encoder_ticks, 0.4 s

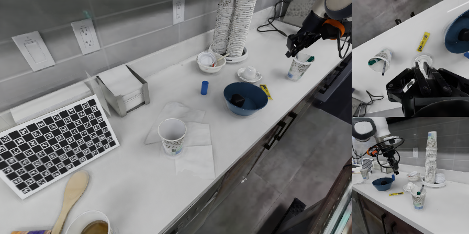R joints -40 -10 19 -138 5 143 -1, 496 -196 190, 23 -9 -97, 39 92 1, 20. Camera 267 607 556, 52 -44 -73, -64 -77 1
1590,1936,2260,479,2105,3676,2036,20

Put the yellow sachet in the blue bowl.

1587,2065,2299,555,2014,3614,2279,20
